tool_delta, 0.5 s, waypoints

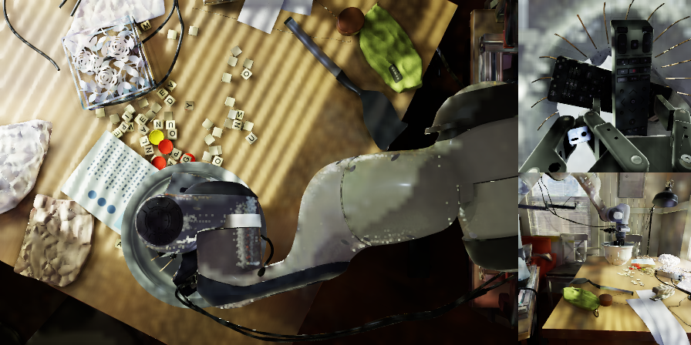R -120 1222 -59, 6 99 -9, -83 0 -55, 64. Camera 1313, 0 100 4, 100 0 0

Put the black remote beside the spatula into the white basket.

R514498383501491500524
